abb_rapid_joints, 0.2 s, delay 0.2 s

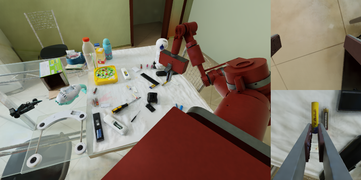R joints 142 -37 -90 -75 41 131 -104, 395 -635 54, 1 0 -100, 100 -5 1, 8. L joints -55 -82 105 -80 12 32 -26, 196 435 -409, 25 0 -97, 0 -100 0, 94. Torso joints 562. Base. Head -46 45. Camera 95 -42 585, 51 -50 -70, -71 -71 -1
T_ROB_R: MoveAbsJ [141.8,-36.6,-89.5,-75.0,41.4,131.4,-103.7], vmax, fine, tool0;
T_ROB_R: g_MoveTo 8.1;
T_ROB_L: MoveAbsJ [-55.4,-82.5,105.1,-79.8,12.4,31.5,-26.0], vmax, fine, tool0;
T_ROB_L: g_MoveTo 94.0;
Set_torso [562.0];
Set_base [0.0,0.0,0.0];
Set_head [-45.9,44.6];

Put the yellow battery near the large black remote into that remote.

T_ROB_R: MoveAbsJ [142.3,-36.5,-89.6,-74.5,41.0,131.6,-103.1], vmax, fine, tool0;
T_ROB_R: g_MoveTo 0.0;
Set_head [-45.8,44.6];
